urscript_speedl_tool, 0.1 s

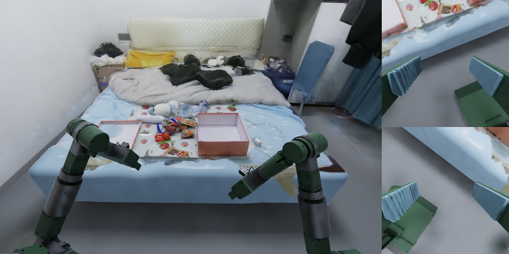R 179 561 391, -22 93 30, 81 0 59, 86. L -240 533 484, 17 90 40, 92 0 -39, 77. Base. Camera 786, 0 59 80, 100 0 0

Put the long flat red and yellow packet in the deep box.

speedl(in_tool([0.000, 0.000, 0.000, 0.00, 0.00, 0.00]), a=5) # right
rq_move(0) # right
speedl(in_tool([0.000, 0.000, 0.000, 0.00, 0.00, 0.00]), a=5) # left
rq_move(29) # left
set_base([0.047, 0.019, 0.00])
